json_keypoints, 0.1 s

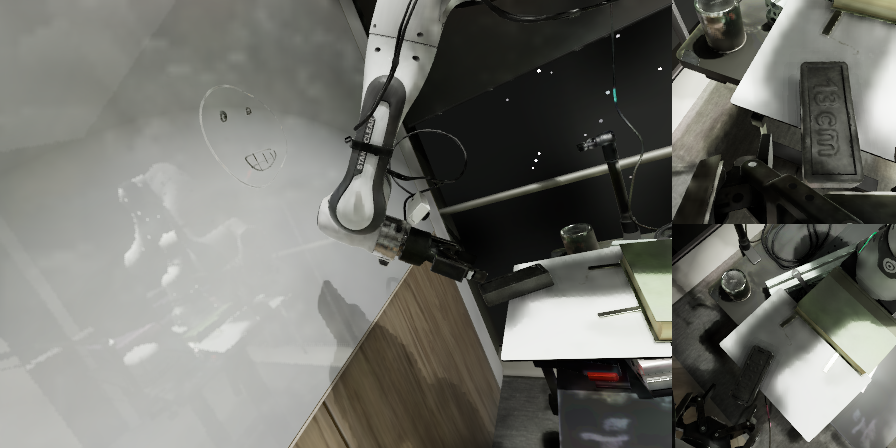R 438 -13 118, -69 -28 -67, -40 92 2, 88. Camera 214 601 445, 63 -75 -18, -74 -52 -43
{"arm": {"points": [520.3, 20.5, 198.9, 459.3, -62.3, 117.0, 416.7, 36.5, 119.6]}}

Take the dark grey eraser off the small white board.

{"arm": {"points": [487.5, 14.3, 166.3, 427.7, -68.4, 83.3, 385.3, 30.5, 85.1]}}
